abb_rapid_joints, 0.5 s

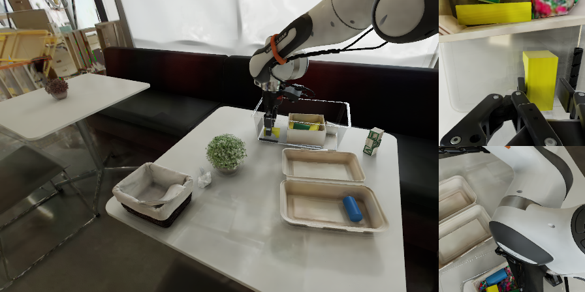R joints -17 55 -9 -75 15 125 -50, 668 -270 25, -3 11 -99, -29 95 11, 41. Camera 270 464 523, 56 -61 -56, -77 -64 -8
MoveAbsJ [-17.1,54.9,-8.8,-75.1,15.3,125.2,-49.7], vmax, fine, tool0;
g_MoveTo 40.7;

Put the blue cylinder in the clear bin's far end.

MoveAbsJ [-16.9,55.0,-9.2,-74.1,15.0,124.7,-49.3], vmax, fine, tool0;
g_MoveTo 40.8;
